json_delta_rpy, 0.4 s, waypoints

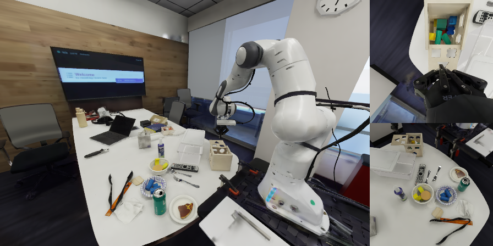R 481 -289 188, -2 -1 -100, 69 73 -2, 0. Camera -32 574 650, 70 -63 -34, -66 -75 2

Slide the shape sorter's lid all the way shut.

{"arm": {"position": {"x": 60.8, "y": -68.1, "z": -13.5}, "rotation": {"roll": 0.9, "pitch": -0.8, "yaw": 0.6}}}
